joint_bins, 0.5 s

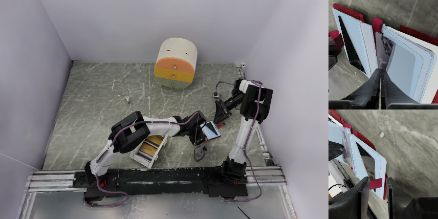R joints -16 136 95 -85 -38 -50, 296 -306 23, -26 72 -64, 24 -59 -77, 23. L joints -66 128 88 -12 15 95, 226 -214 27, 2 -65 -76, -25 73 -64, 0. Camera -175 35 938, 51 -5 -86, -3 -100 4

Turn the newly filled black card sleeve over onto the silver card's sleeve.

129 128 128 128 129 128 66 128 128 129 127 128 128 0
